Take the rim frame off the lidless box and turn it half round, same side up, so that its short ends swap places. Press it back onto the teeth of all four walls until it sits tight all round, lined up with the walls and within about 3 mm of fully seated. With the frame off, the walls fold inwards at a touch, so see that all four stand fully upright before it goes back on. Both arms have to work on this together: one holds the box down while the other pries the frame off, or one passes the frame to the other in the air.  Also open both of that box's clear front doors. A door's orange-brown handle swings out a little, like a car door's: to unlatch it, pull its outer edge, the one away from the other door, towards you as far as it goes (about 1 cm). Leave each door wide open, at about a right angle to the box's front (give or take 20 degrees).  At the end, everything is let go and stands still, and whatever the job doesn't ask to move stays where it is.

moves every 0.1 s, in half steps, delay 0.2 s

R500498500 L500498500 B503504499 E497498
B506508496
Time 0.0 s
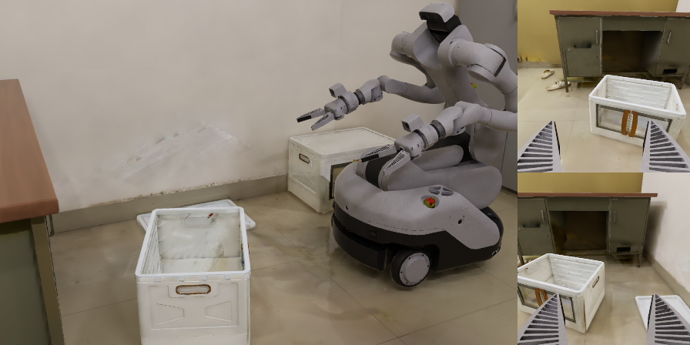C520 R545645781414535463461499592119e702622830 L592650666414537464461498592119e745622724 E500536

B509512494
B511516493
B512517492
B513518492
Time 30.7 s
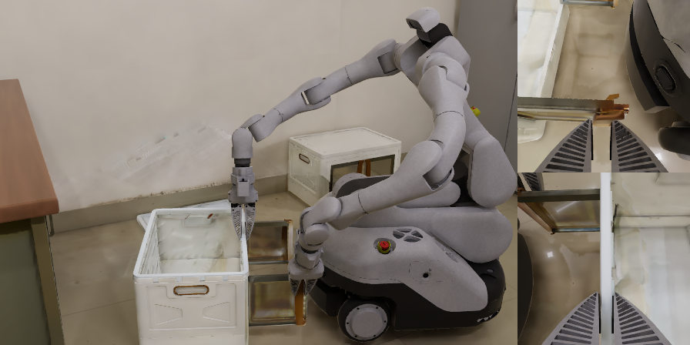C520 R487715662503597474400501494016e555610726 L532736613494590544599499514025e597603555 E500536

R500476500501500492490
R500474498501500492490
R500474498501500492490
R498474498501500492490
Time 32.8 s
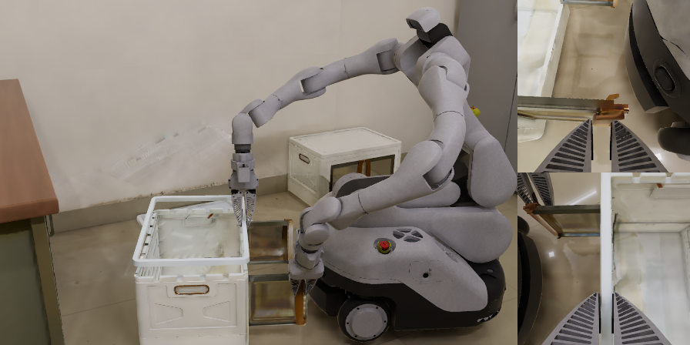C520 R488702662502597474400501493016e551602735 L532736613495590544599499514027e598603555 E500536

R491464541503478520490 L503484492
R484464551504472524490 L499466480500502502500
R480468551504468524490 L500454472
R477472546505470520490 L492444467496508504500
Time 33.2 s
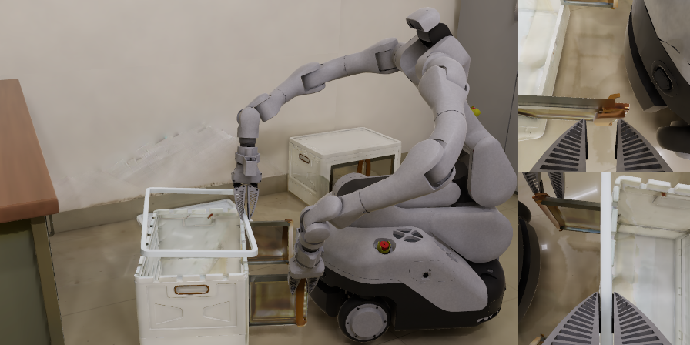C520 R488698667496597475402491481016e551600745 L533734612494590544599500514041e598601554 E500536

R477478542507474519490 L484436465494514506500
R481484535505480514490 L480442468495512508500
R484484529505480512490 L476442468495514508500
R482484531505480514490 L476440466493518508500
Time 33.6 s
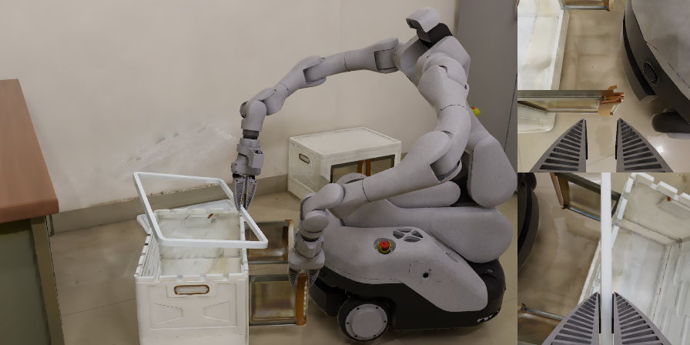C520 R485693676488596476410479462016e553596756 L532723606495591542600502508041e600594551 E500536

R482484531505478514490 L468432466493520510500
R486488523505486508490 L479454478495514508500
R482486523507486509490 L473452482493514510510
R478482528509478513490 L469442482491520509510
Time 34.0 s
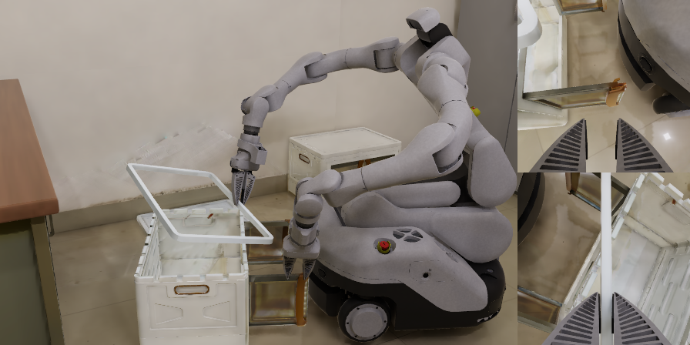C520 R482691681483596477418473450016e555593761 L528713600495592539600507497041e601588549 E500536

R478480530509478513490 L463436481491522511505e500484498
R476478530511478511490 L459438489491524513500e498488498
R472476532513476511490 L462444499491526513500
R470478530511478511490 L460446503493522514500
